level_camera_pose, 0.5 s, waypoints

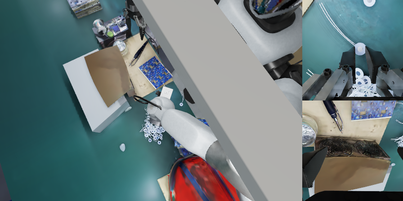R -72 694 483, 1 91 -42, 62 -33 -71, 97. L 60 885 184, 9 97 25, 94 0 -34, 17. Camera 912, 0 97 24, 100 0 0
R482674371501591458562467429097 L515721296509597525594500466017

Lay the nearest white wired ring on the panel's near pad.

R482674371501591458562467429098 L517723305502594535596507475014
